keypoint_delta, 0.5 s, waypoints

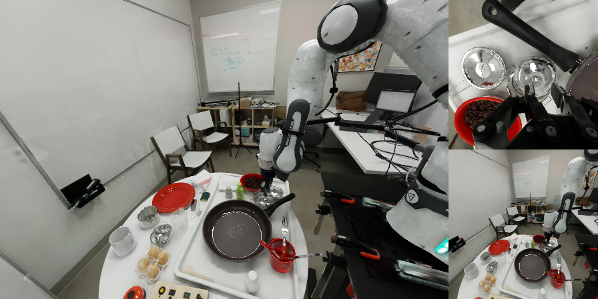R 173 580 620, 0 100 1, -57 1 -82, 33. Camera 694, -4 45 89, 100 8 0

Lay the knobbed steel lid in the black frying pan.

R496510511497500494502499501
